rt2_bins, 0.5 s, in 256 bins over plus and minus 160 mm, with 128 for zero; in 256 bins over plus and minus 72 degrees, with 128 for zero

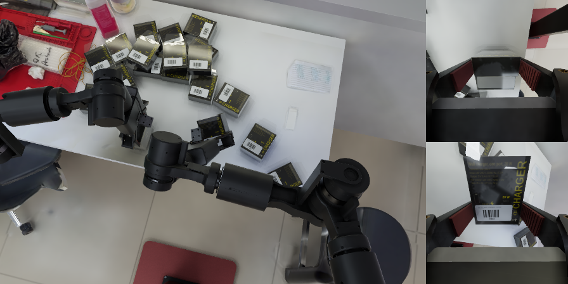R 500 -48 101, 54 -22 -81, 30 -85 43, 74. L 475 177 72, 0 1 -100, -100 2 0, 73. Camera 208 -105 1130, 26 6 -96, 23 -97 0

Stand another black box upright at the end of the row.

0 124 131 142 113 116 151 50 128 128 123 128 128 127 0
